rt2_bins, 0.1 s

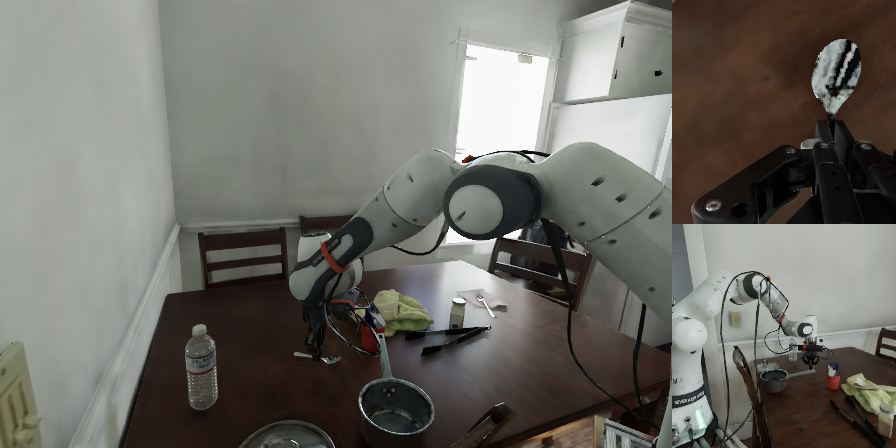R 696 -29 42, -3 -4 -100, -43 90 -2, 9. Camera 175 569 590, 60 -77 -22, -78 -62 3

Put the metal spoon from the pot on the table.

0 128 128 127 128 128 128 255
